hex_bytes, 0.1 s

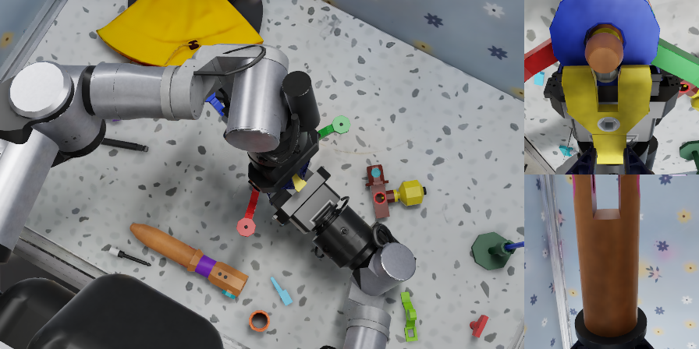R -2 1145 242, -72 0 70, -70 0 -72, 22. L 53 1065 190, 18 97 -17, 70 0 72, 19. Camera 1317, 0 98 18, 100 0 0

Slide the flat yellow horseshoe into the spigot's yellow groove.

800800800800800800FFF8087FF812800800800FF7
